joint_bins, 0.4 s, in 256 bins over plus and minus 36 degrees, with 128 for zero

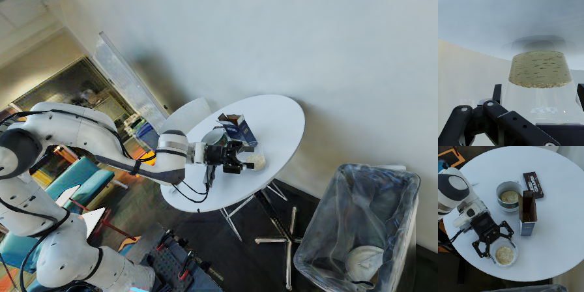R joints -13 12 -4 -132 -119 142 144, 578 -267 51, 50 -73 -47, 82 57 0, 81. Camera 239 -762 519, 39 77 -50, 60 -63 -50

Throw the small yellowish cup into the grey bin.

140 116 137 103 107 63 155 238
